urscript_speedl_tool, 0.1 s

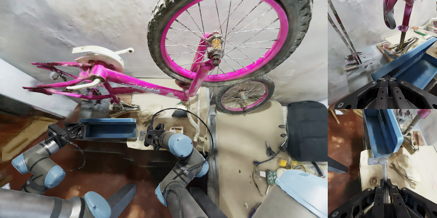R -72 804 94, -41 88 24, 21 -16 96, 13. L -452 811 160, 46 57 68, 83 -1 -56, 0. Camera 923, -2 96 28, 100 2 0

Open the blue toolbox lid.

speedl(in_tool([0.000, 0.000, 0.000, 0.00, 0.00, 0.00]), a=5) # right
rq_move(255) # right
speedl(in_tool([0.003, -0.010, 0.016, 0.00, 0.00, 0.00]), a=5) # left
rq_move(254) # left
